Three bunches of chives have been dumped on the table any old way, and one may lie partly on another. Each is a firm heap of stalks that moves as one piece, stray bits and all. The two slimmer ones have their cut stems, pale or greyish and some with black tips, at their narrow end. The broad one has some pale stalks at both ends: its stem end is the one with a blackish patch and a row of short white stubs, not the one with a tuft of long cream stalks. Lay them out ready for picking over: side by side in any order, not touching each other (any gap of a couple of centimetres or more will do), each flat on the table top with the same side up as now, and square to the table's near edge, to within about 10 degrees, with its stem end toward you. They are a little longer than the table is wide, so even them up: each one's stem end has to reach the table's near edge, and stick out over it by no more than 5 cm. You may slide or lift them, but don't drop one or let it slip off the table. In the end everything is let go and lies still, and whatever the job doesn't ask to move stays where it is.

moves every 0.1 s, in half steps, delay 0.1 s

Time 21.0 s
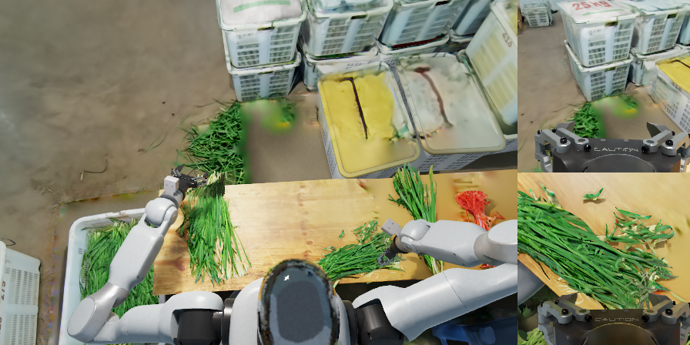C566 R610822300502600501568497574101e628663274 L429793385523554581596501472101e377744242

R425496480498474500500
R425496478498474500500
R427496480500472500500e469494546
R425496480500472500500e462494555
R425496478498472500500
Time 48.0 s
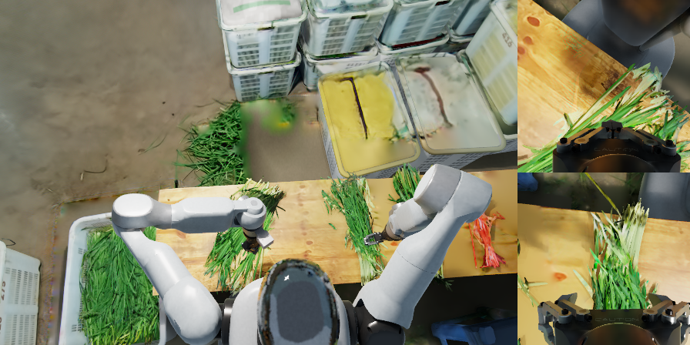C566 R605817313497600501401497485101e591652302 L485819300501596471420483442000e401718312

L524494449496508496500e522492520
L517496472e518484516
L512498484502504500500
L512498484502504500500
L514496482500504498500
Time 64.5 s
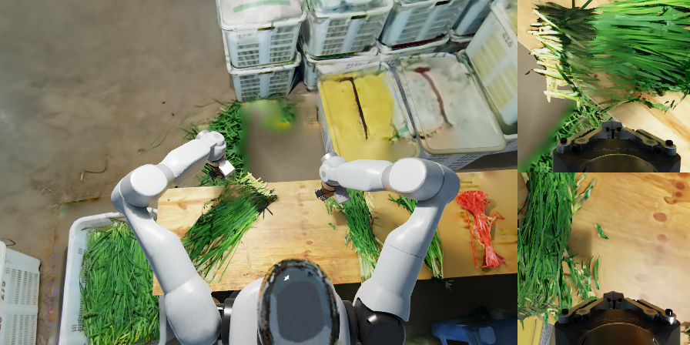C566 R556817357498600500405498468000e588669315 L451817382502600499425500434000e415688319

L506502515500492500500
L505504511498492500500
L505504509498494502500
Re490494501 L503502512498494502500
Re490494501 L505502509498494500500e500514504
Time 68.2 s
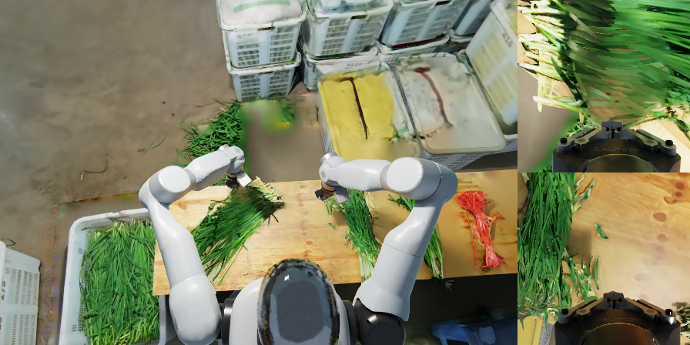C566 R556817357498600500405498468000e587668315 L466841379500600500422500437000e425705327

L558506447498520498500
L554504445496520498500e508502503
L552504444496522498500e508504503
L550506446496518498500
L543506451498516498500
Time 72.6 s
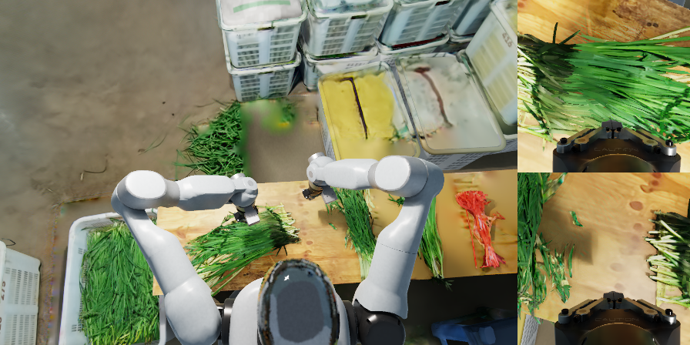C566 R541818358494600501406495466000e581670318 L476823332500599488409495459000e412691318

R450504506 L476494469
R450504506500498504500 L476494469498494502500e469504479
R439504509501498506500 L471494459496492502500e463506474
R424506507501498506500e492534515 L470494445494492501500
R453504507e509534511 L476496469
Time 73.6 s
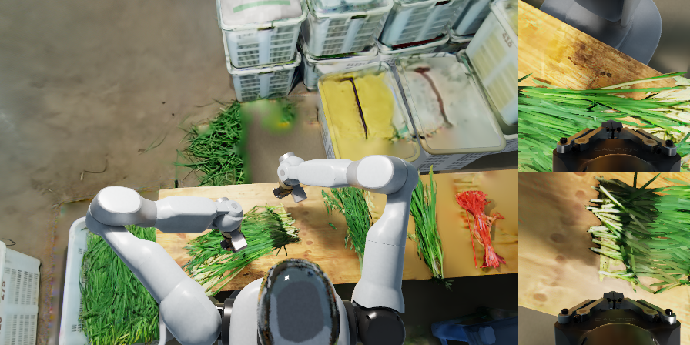C566 R511820361486599503408488463000e573681325 L465822303500597476413488452000e397692307

R440506507501500508500 L471496459498494502500
R428504506501498508500 L468498449496492502500e461510462
R450504506 L478498466498494502500e471510471
R460502507502500504500e499536508 L481498476498496502500
R462502506e507542507 L480498480498496502500
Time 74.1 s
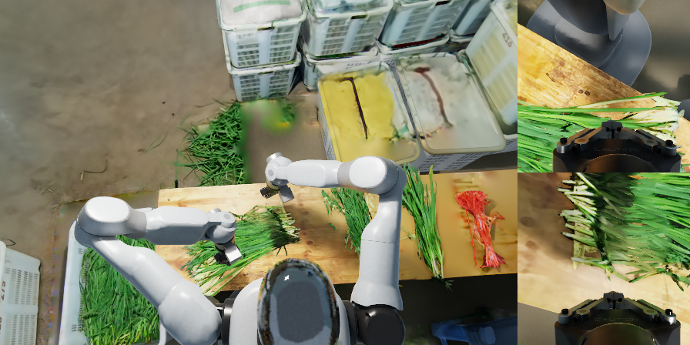C566 R498821362482598504409485461000e570688327 L460821291501596471415485450000e391693301

R462504502498500504500 L480500480
R470502503 L483500488502496502500
R476502505 L487500493
R480502502500500502500e508530503 L488500501502496502500
R486502502e516534502 L490500503
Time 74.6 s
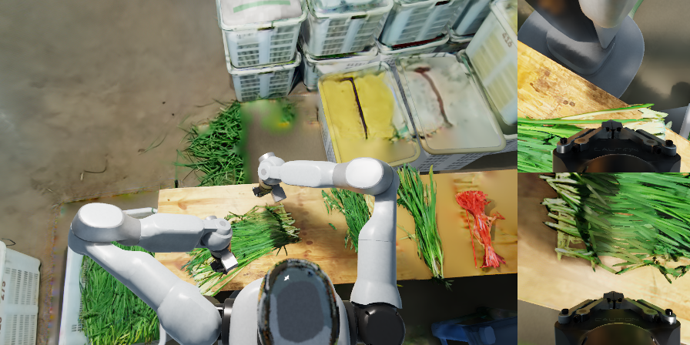C566 R490821363480598504410483461000e569694328 L457821283501595468416483449000e387694297

R488504499 L488500503502496502500
R486502504500500502500 L488500501
R486502504 L488500503
R490500501e508522501 L491500507502498504500
R494500501e512520501 L493500513
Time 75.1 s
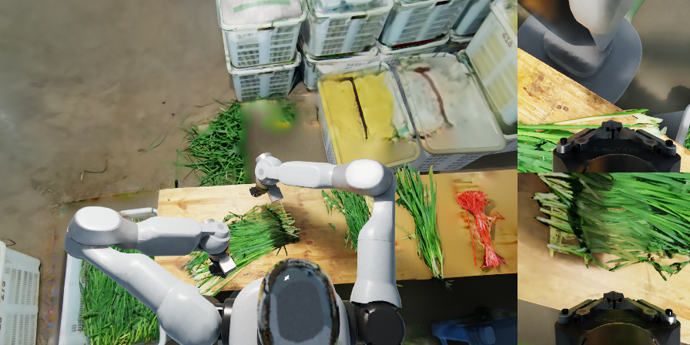C566 R487821364479598504410482460000e570698329 L456821280501594467416482448000e386694295

L494502517e493504493
R504502502 L494502519e493504489
R504500502 L494502519504496502500
R504500502 L494502521
L496502515
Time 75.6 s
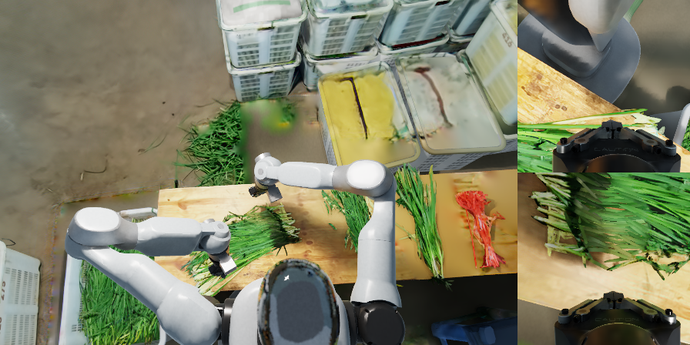C566 R486821364478598504410482461000e571701329 L455821280500594467417482448000e386695295

L499500508
L498500504
hold
hold
hold
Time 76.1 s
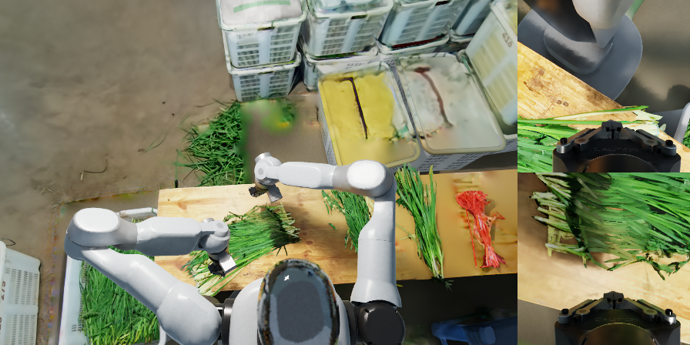C566 R487821364478598504410482461000e571701329 L455821282500595468417482447000e385696294

hold
R502528498 L498520480502502498500
R503556494498502500500 L493542459
R503554492 L494536448
R501550494498502498500 L495534452498502500500
R500548498e498548500 L495538456
R501552494498504498500e500550498 L494536448496504498500
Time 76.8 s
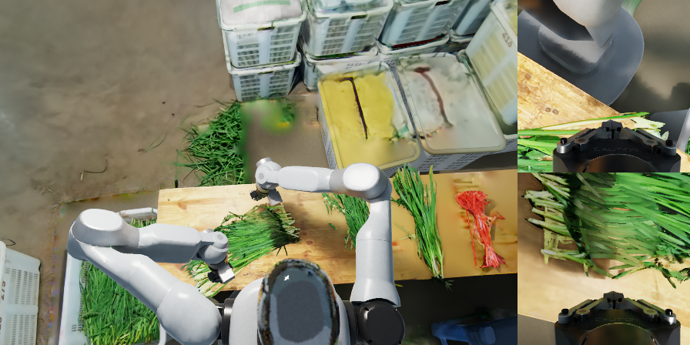C566 R487832363479598504409482461000e570708329 L453830275500595470417484447000e385700295

R499530494 L497520472
R500516502 L498520484
R496512502 L501526490
R496514500 L499526490
R496512500 L499522494
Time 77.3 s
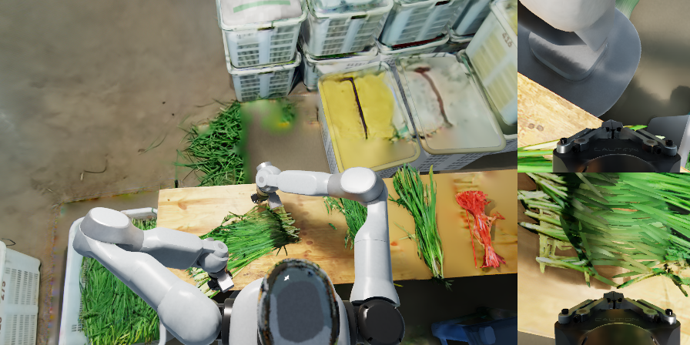C566 R488839362480598503409482463000e570714329 L453836269501595469416484449000e386704297

R498510500 L500518498
R498508500 L500516498
R496508500 L502514500
R496508500 L502512500
R496508500 L502510500
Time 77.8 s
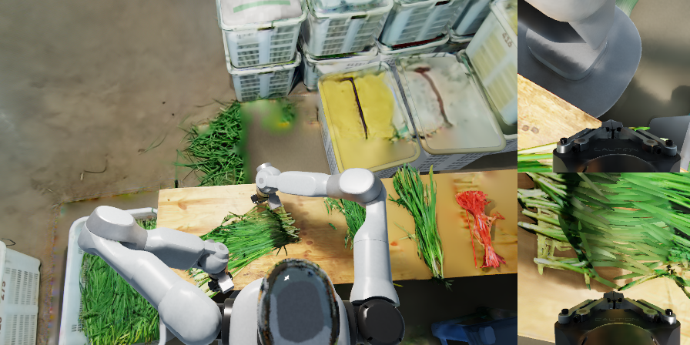C566 R488841362480598503409482463000e569716329 L452840269500595469416483449000e388707299

R498508502 L502508498
R498508500 L502506498
R498508500 L502504500
R498508498
R500508498
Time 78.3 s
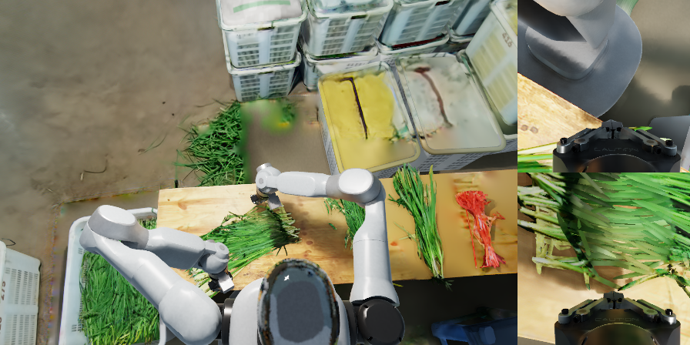C566 R488842362479598503409482463000e569716329 L452841269500595469416483449000e388708300

R500508496 L502502498
R500508496
R500508496
R500508496
R500508496
R500508496
R500508496
R500508496
R500508496
R500508496
R500508496
R501500494 L496500502502500500500
R501492492 L494500505504500502500
R508492481496500496500 L487500512508500501500
R514496478495500494500 L486498518512500499500
R524500479497506494500 L478498521514506498500
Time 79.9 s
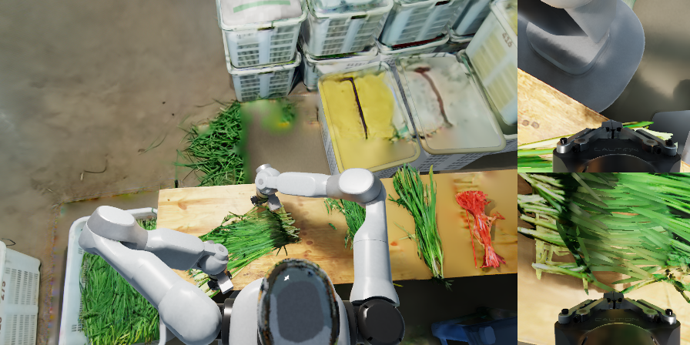C566 R489841360481598501408483464000e569716329 L451842271500596473415486449000e387707299

R530500480497512494500 L475500525516512498500
R540500483497520492500 L467502530520520496500
R546502479495526491500 L462502535524526495500
R549504472495528489500 L458502539524526499500
R547504470497528488500 L460502541524526499500
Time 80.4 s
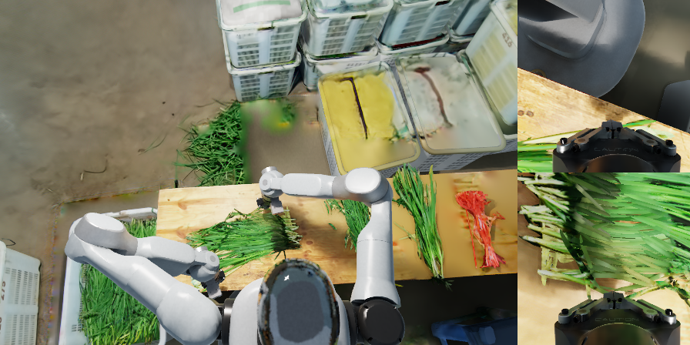C566 R498841356488599501403488480000e574715328 L445842277501599489407497463000e383702293

R544502467497528490500e529510493 L465502542516528500500
R542502465497528490500e531512492 L467500544506528501500
R536504464497530492500 L468500550502528502500e504470500
R532504462497528492500 L466502554502528502500e506470501
R533502458498528496500 L470502556504528500500
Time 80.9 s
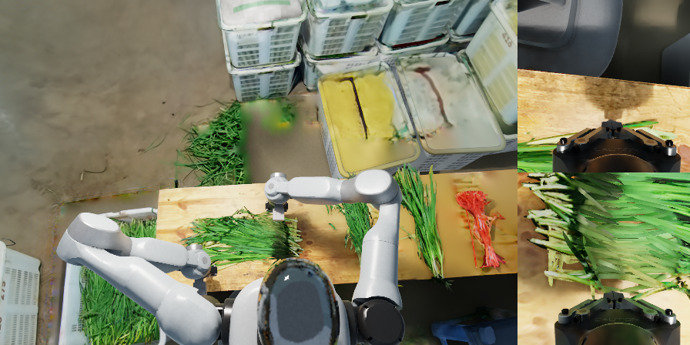C566 R509841349497600503400497508000e581716327 L438842286501600496401500488000e383695291

R531502456498528500500 L471500560504528502500
R529502454496526500500 L473500562504528502500
R525502455498526500500 L477500561502528502500
R523502457498528500500 L481500561502526502500
R519502458498524500500e519490494 L481500565504524502500
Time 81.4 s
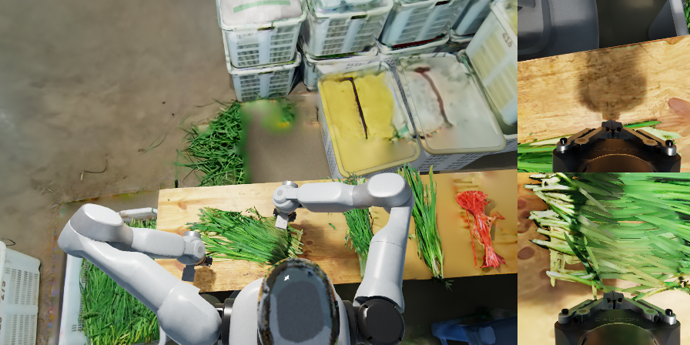C566 R518841341499600503406498533000e589716324 L433842298500600496401501514000e387690295

R511502471498514500500e506484499 L486500550506516501500
R500500500500500500500 L500500500500500500500
R500500500500500500500 L500500500500500500500
L504502483
L502502486
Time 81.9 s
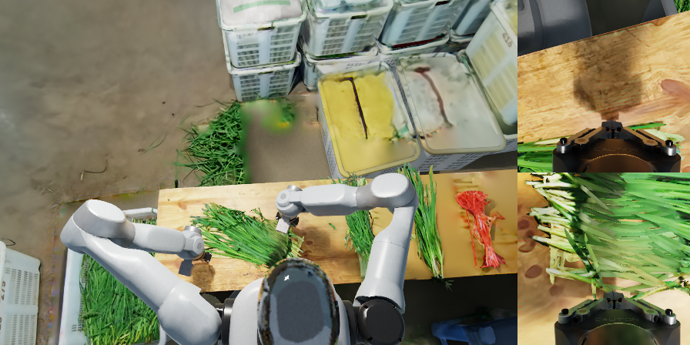C566 R520842336499600502409498540000e591715324 L432842301501600496402501522000e389688297

L503500490
L500500496
L498500496
R500500502500496500500 L496500500502498502500
R498502502500494500500 L495498507504496502500
R501502494500502500500 L494498517502504502500
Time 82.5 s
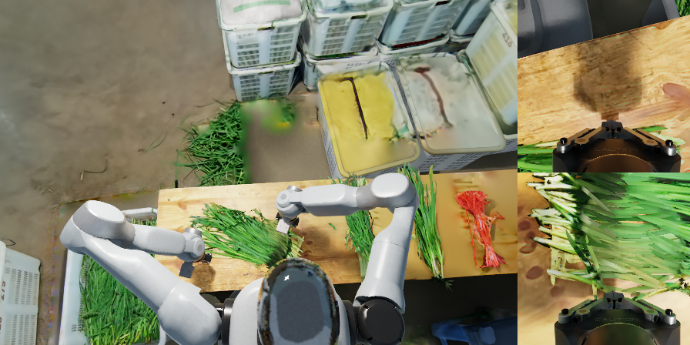C566 R520842336499600502408498540000e591715323 L433842300500600497402501521000e389688297

R504502483500510500500 L493498527500512500500
R508502467500520500500 L489498546500520500500
R509502457500526500500e513496494 L487500558502526500500
R506502447498526502500e511496495 L486500570504528502500
R506500447498524502500 L488498574506528501500
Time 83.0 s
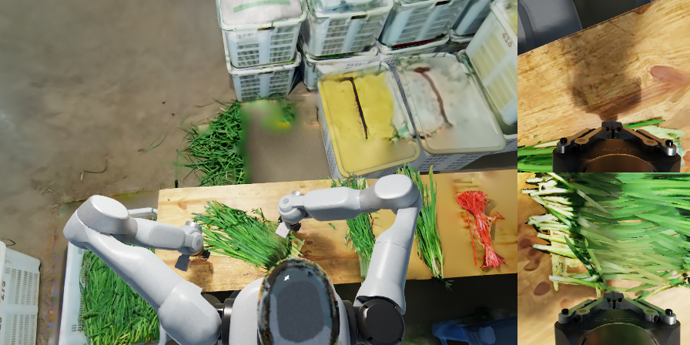C566 R522842331499600504416498554000e593715322 L431842305500600495406502534000e391686299

R500500500500500500500 L500500500500500500500
R500500500500500500500 L500500500500500500500
R501498510504506500500 L509502475494506497500
R501500490 L501500508
R498500496
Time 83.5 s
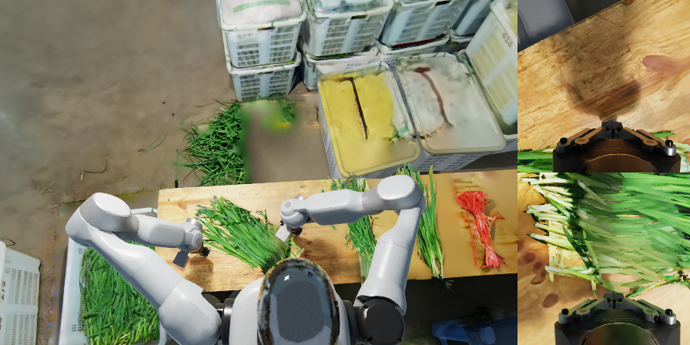C566 R523842329499600505420497560000e595715322 L431842307500600495409502541000e393686301

hold
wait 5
L500500502504498502500
L500500502508496503500
L502502500506496501500
L502504498
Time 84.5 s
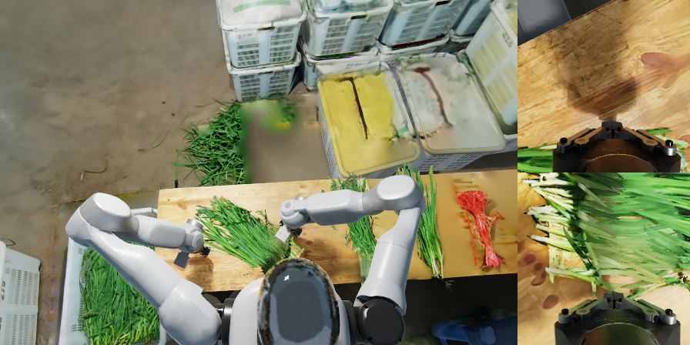C566 R523842328499600504420497560000e595715322 L431842308499600498408500540000e393686301

L502506498
L502506498
L502506496
L502506496
L502506498
L502506498
L502506496
L502506496
L502506498
L502506498
L502506496
L502506496
L502506498
L502506498
L502506496
R495502494496494500500 L493500507
R491504491494488501500 L484492518
R494502487496496498500 L480494535500504500500
R500502482500506498500e491490505 L479496547500508502500
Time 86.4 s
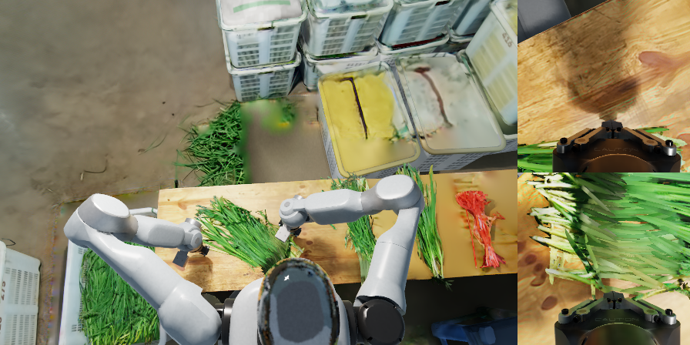C566 R522842328499600502418498557000e594715322 L430842310500600498408501540000e392685300

R503500471500514500500e498492502 L486500550502514502500
R504500463498516500500 L492498553504520500500
R504500461498518500500 L498498553504520500500
R502500466500520500500 L500498550504520502500
R500500466500520500500e502500500 L502500550502520502500
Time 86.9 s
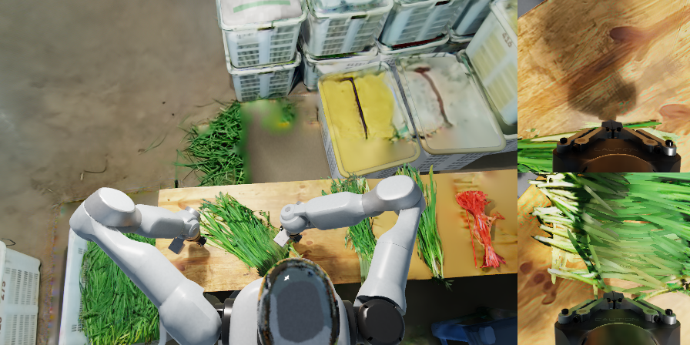C566 R523842321500600502427498568000e594715322 L428842320499600497415501553000e396683304

R500500466498520500500e496494502 L504500550502520500500
R500500466500518500500 L506498552504520500500
R498498468500518500500 L506498550504520502500
R501498470500516498500 L509500547502522500500
R503498473502516498500e428434522 L511500545502522500500
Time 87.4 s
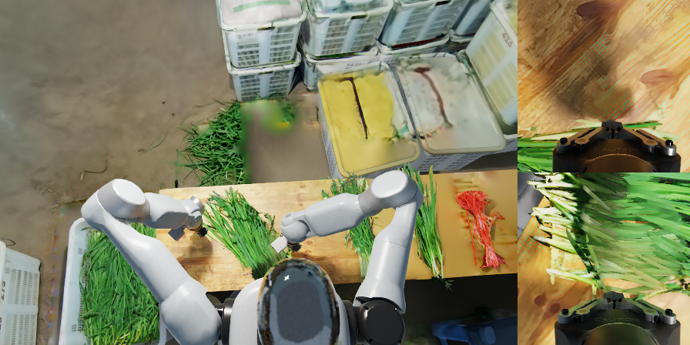C566 R522842313499600501442498581000e589709324 L429842330499600498427501568000e403683309

R501498474502518498500e437450515 L512498549504520500500
R501498472502516498500 L514498551504520500500
R499498472500518498500 L516498549504520500500
R497498470500516498500e462482506 L517498546504520500500
R498498484502510498500e462480504 L512498533502512500500
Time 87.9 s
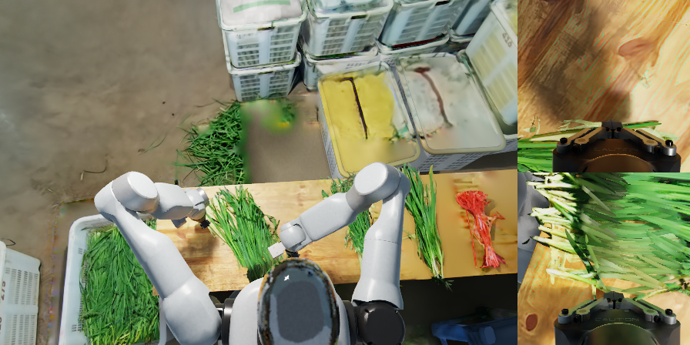C566 R521842305500600502458499591000e577700328 L432842339498600498440501580000e409683314

R496500484500506500500 L511498529502510500500
R498500486500508500500 L511498527504510500500e507504505
R496500482500510500500e478490503 L513498529504510500500e505504506
R496498482498508500500e470484503 L511498525502508500500
R497498488 L508498519502506500500
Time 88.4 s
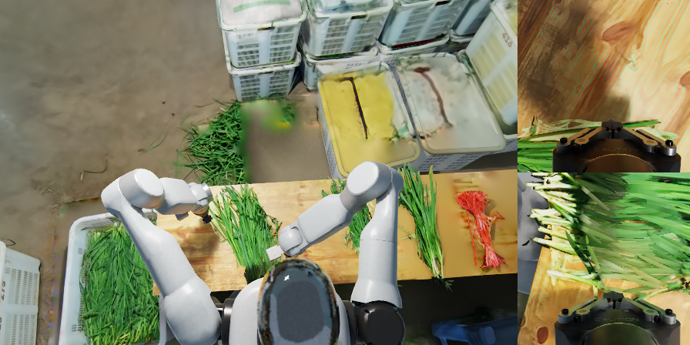C566 R520842302500600502466498594000e572698328 L435842344498600498448501585000e412683317

R499500492500504500500 L508498519504508500500
R497500490502506500500 L510500519502508498500
R496500486500508500500e474490501 L512498521502508498500
R497498488e472484501 L508498519504504500500
R499498494 L508498513
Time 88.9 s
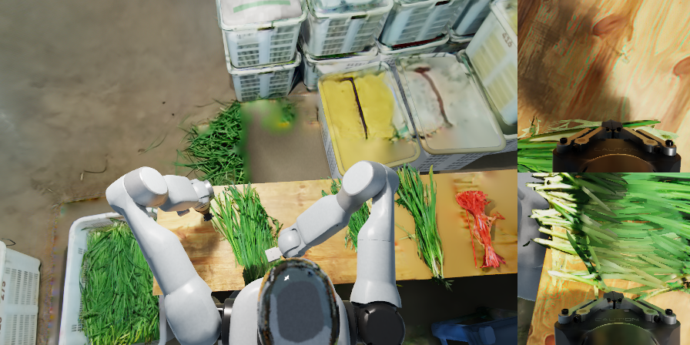C566 R519842300500600502471498596000e569697329 L436842346498600498453501588000e415684318

L505500507
L505500506
L505498506
L505498506
L505498506
L503498506
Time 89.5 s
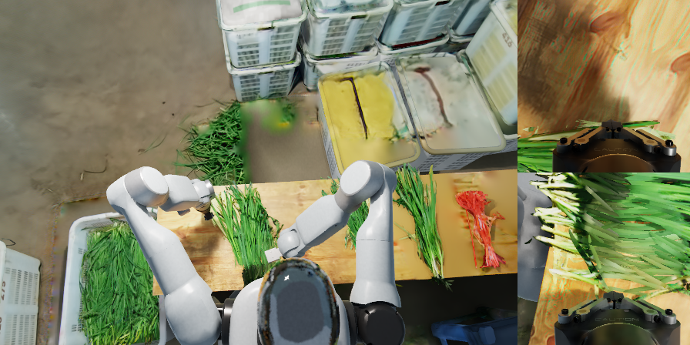C566 R519842299500600502471499596000e567696329 L436842347498600499453500588000e415684318

L502498504
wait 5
R499500494500502500500 L505500507500504500500
R497500488500506500500 L510500515500508500500
R496500480498510498500 L517502522500512500500
R493500477496514500500e492504501 L521502526500514500500
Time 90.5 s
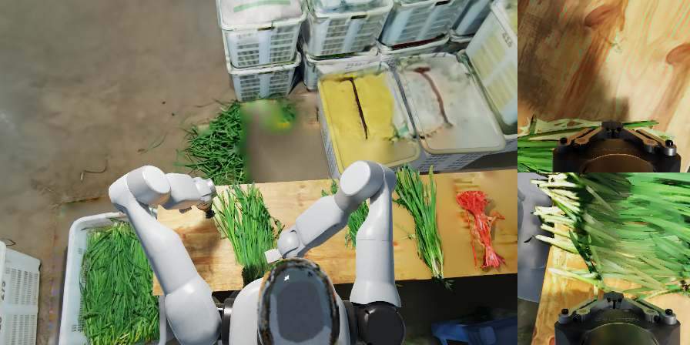C566 R519842298501600502474498596000e567697329 L438841350498600499456500590000e417683319

R491500477494516501500e490498501 L528502529500516500500
R494500481494516501500 L530502531500518500500
R492498485494516501500 L529502529500518500500
R492500483492518501500 L529502527500516498500
R490500483492518499500e496502500 L531502525500516498500
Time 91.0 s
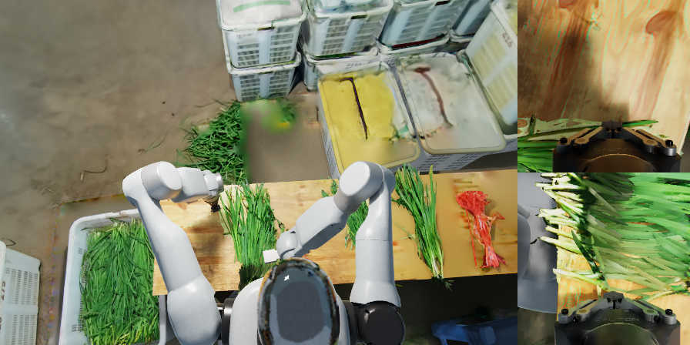C566 R518842293501600497488504599000e567698329 L445841356498600499470500595000e424684323

R488500485494516499500e490500501 L527502523500516500500
R491500495498508500500 L522502516500510500500
R492500497498508502500 L517502512500508500500
R491500495496508500500 L515504508500508500500
R491500493496508500500 L517502508500508500500
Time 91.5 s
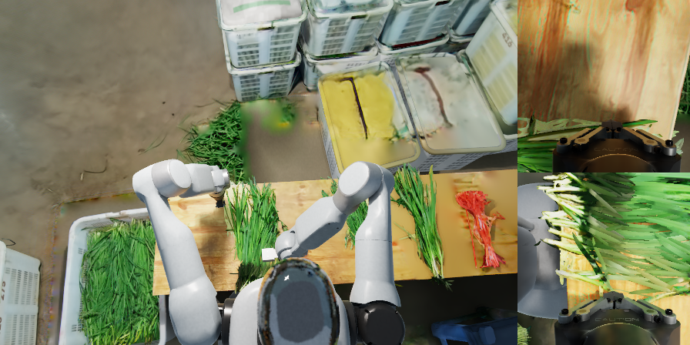C566 R517842290501600492498508600000e567699329 L450841361498600500480500598000e429685325

R491500493496508500500 L515502506500508500500
R493500495e494498501 L510502503
R494500497498504500500e492498501 L510504501498504498500
R494500497498506500500 L512504503498506498500e496510502
R493500495498506500500 L515504504498506500500e496510502
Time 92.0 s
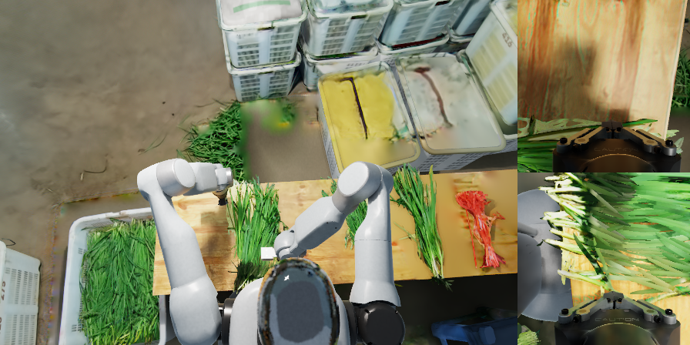C566 R516841288502599490504510599000e566700329 L453841363498600500486499599000e431685326

R494500497 L510504501
R492500499 L502504498
R494500501 L500504496
R494500501 L500504496
R494500501 L500504496
R494500501 L500502496
R496500500 L500502496
L500502496
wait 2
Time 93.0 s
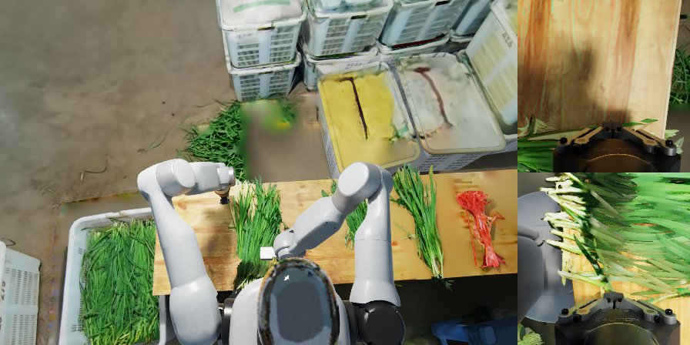C566 R515842287501599489506511599000e568698329 L455841364498600500487500599000e430686326

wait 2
R524472515 L473468493
R550442529 L448436490
R563424539 L435414497502500500540
R565420537e534382466 L439414495502500500540
R552442530504488498540e503398470 L439432491502500502540
R545466527508478499540 L434450489502498502540
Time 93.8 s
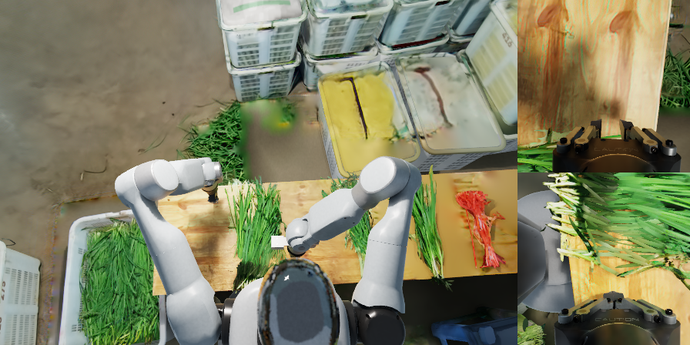C566 R524827295500599489504511599004e577682324 L444825361499600500488500599033e423673318

R539480510504476498540 L440464487500498500540
R542480513504476498540e494452481 L437464491500500500540
R542478517506474499540e495448478 L435462491500500502534
R544480517506476497540 L435464493502498502521
R546480515506476499535 L464478498502498500510
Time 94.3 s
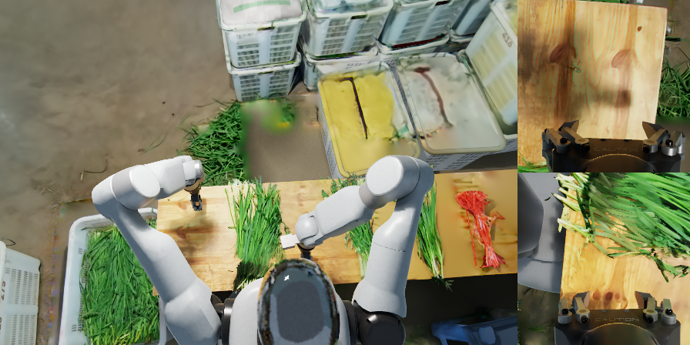C566 R533821301500600495481505598073e576668319 L429816358498600499488500599094e416666310

R544480517506476499522 L486492500
R542480513504480498511 L496498502
R527488507502488498500 L496498504
R525490505502492498500e525492489 L494496505
R525492505502490498500e529494489 L494496505
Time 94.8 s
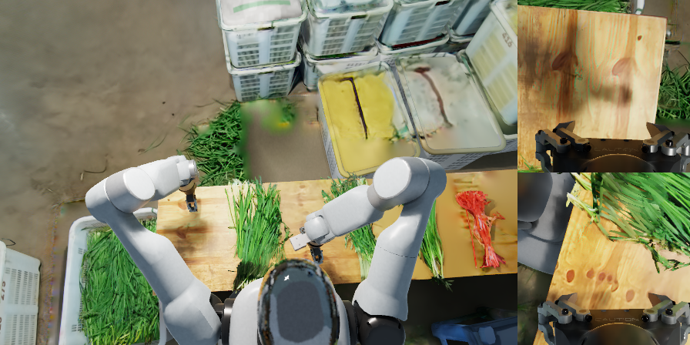C566 R540817305500600499464501593101e578661314 L426814357499600499487500599100e414664308

R523490507502490500500 L494498505e489502493
R521492504502492500500 L496498502e487504495
R523492503502492498500
R520494502502492498500
R521494504502492498500e521496490
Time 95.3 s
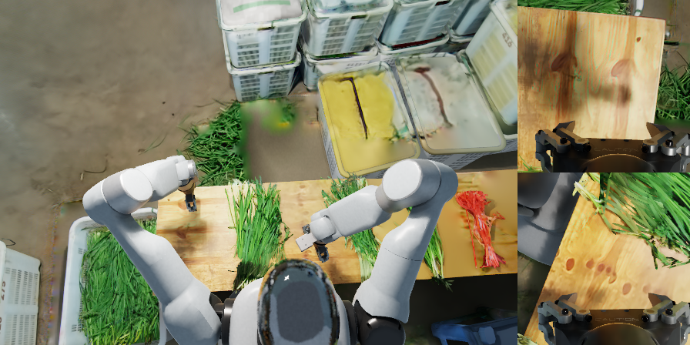C566 R543815307499600501455499590101e582659312 L426814358499600500487500599100e413664307

R518494502e525500491
R512496501
R506498499
R506500497
R508500497
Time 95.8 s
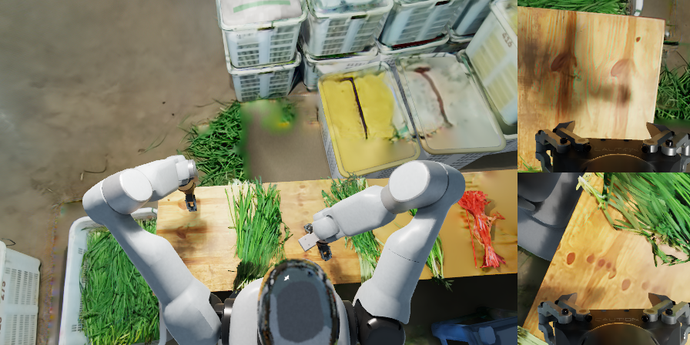C566 R545814308499600502453498588101e584658311 L426814358498600500487500599100e413664307

R508500497
R508500497
R506500499
R504500500
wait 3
R530502499500492500500
R560502497500484500500
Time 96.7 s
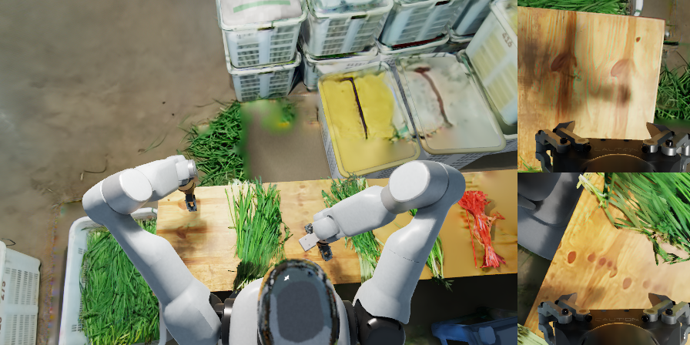C566 R546814308500600502452498588101e585658310 L426814358498600500487500599100e413664307

R576502495500482500500
R574502497500482500500e539488471
R574502497500484500500e539490473
R572502496500484500500
R574500497500482500500
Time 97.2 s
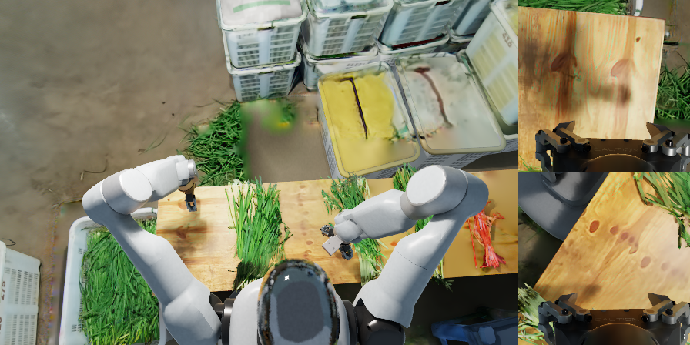C566 R564815308499600502438498578101e592655304 L426814358498600500487500599100e413664307

R574500497500484500500
R575502501500484500500
R575502501500484500500
R577502503500484500500
R575502501500484500500
